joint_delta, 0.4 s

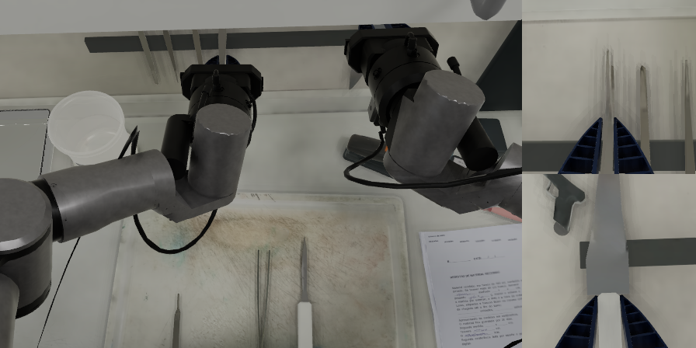R joints -59 -50 55 -93 174 -55 -14, 650 -185 270, 90 0 -44, 1 100 1, 23. L joints -80 28 -88 -67 -171 -54 -11, 650 54 184, 89 1 -46, -1 100 0, 12. Camera 124 9 881, 41 -1 -91, -4 -100 0

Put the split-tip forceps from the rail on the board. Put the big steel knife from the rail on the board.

R509484510458509475514477 L491517479450501471482488
